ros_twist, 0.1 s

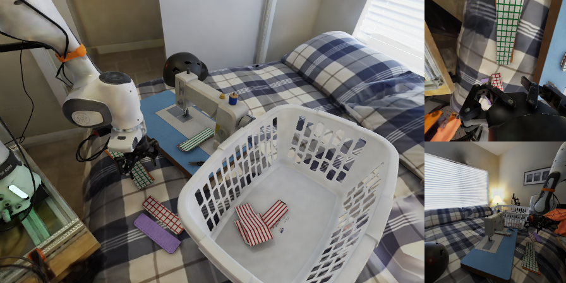R 307 -233 120, -2 -4 -100, 99 -12 -2, 78. Camera 91 -713 732, 55 45 -70, 65 -76 2

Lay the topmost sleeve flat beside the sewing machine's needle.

twist: {linear: {x: -0.015, y: 0.033, z: -0.090}, angular: {x: -0.02, y: 0.02, z: -0.02}}
gripper: {position: 0.079}
